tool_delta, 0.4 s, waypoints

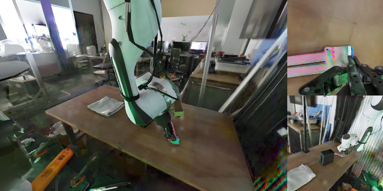R 156 432 401, 49 87 -10, -16 -2 -99, 4. Camera 435, 1 45 89, 100 -3 0

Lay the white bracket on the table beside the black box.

R495495513502499500540
